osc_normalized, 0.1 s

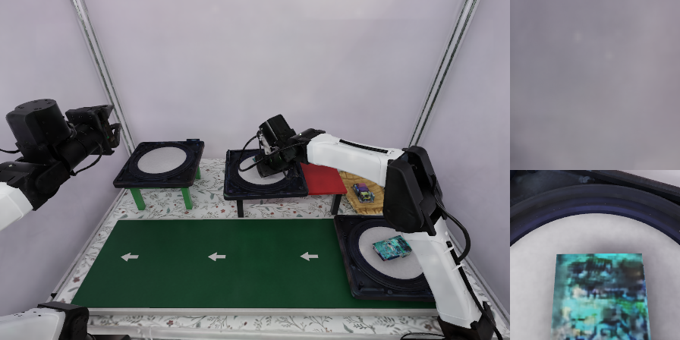R 470 -15 172, 65 29 -70, 42 -91 1, 49. L 359 354 404, 100 -7 -2, 2 0 100, 41. Camera -200 -4 667, 80 3 -60, 2 -100 -2

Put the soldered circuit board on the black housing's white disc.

[-0.008, -0.005, -0.006, -0.005, 0.007, 0.001, -0.78, 0.000, 0.000, 0.000, 0.000, 0.000, 0.000, 0.07]
